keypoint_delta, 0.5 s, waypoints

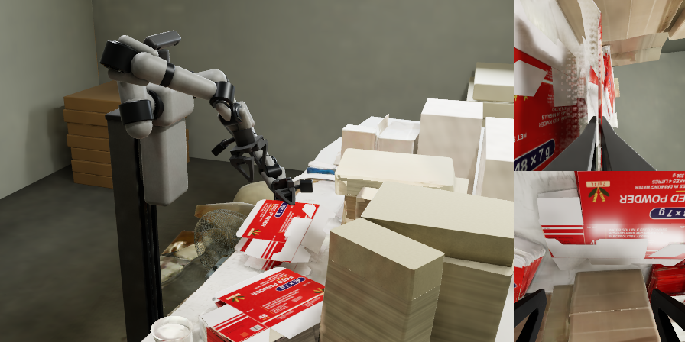R -3 585 1598, 30 95 -3, 38 -9 92, 85. L 114 760 1767, 29 9 -95, -10 -99 -12, 3. Camera 841, 0 34 94, 100 0 0

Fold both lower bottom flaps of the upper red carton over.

R492495482500501498503499506 L498518507499495498500520503
